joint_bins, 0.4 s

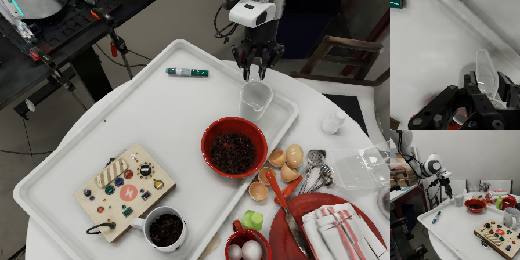R joints 57 52 -32 -109 18 158 67, 600 221 90, 21 -21 -95, 74 67 1, 27. Camera 782 -222 659, -31 34 -89, 75 66 -1

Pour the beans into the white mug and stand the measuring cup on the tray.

127 128 129 129 126 128 129 0
